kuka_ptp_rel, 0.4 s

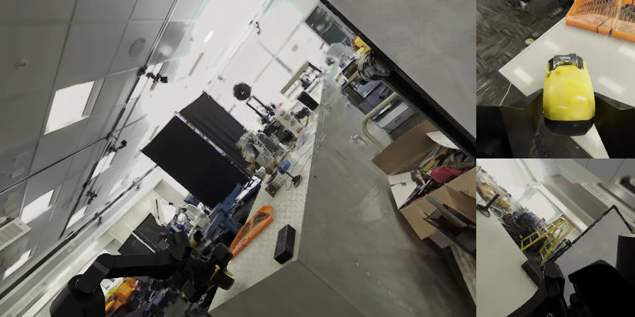R joints 44 113 72 -7 -13 -15, 332 379 71, 30 62 -73, 90 -44 0, 45. Camera 152 -529 342, 54 84 -7, 52 -40 -76

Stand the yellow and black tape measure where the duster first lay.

PTP_REL {A1 -9.13, A2 -0.62, A3 -1.11, A4 1.43, A5 5.67, A6 6.31}
GRIP(0.1)
